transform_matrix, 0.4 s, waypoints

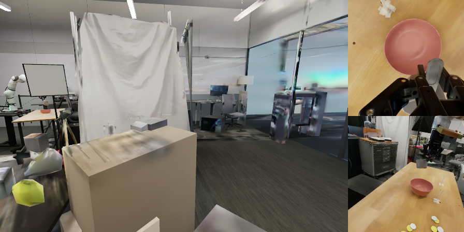R 645 -75 257, 1 9 -100, 52 85 8, 20. Camera 2899 -3476 615, 7 98 -20, 100 -7 0
matrix: -0.855 0.518 0.015 0.645 0.517 0.851 0.088 -0.075 0.033 0.083 -0.996 0.257; gripper: 0.020

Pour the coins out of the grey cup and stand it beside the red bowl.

matrix: -0.939 0.110 0.327 0.653 0.111 0.994 -0.016 -0.190 -0.326 0.021 -0.945 0.155; gripper: 0.000
